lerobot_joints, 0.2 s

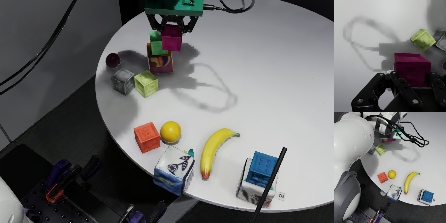R joints 1 23 6 -108 -1 133 -23, 634 78 187, 2 3 -100, -50 86 2, 45. Camera 17 -341 754, 53 37 -77, 58 -82 0
{"j1.pos": 0.8, "j2.pos": 23.3, "j3.pos": 6.2, "j4.pos": -108.2, "j5.pos": -1.2, "j6.pos": 133.2, "j7.pos": -23.1, "grip.pos": 52}

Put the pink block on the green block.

{"j1.pos": 3.8, "j2.pos": 28.9, "j3.pos": 7.0, "j4.pos": -97.7, "j5.pos": -3.8, "j6.pos": 126.6, "j7.pos": -23.6, "grip.pos": 5}
